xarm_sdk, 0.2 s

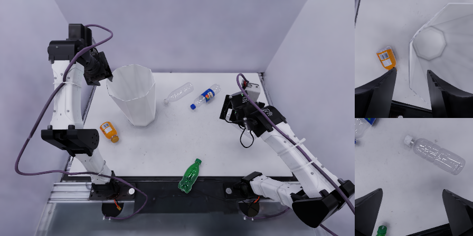R 269 -246 236, 69 -22 -69, -30 -96 1, 93. L 392 318 329, 54 12 -83, 35 -93 9, 50. Camera -111 9 854, 51 0 -86, 0 -100 0
right.set_servo_cartesian([268.8, -245.7, 235.9, 179.2, -46.4, -16.6])
right.set_gripper_position(850)
left.set_servo_cartesian([392.0, 317.6, 328.6, 173.8, -33.1, 24.3])
left.set_gripper_position(457)

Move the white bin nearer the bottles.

left.set_servo_cartesian([391.1, 317.6, 291.5, 173.8, -33.0, 24.3])
left.set_gripper_position(455)
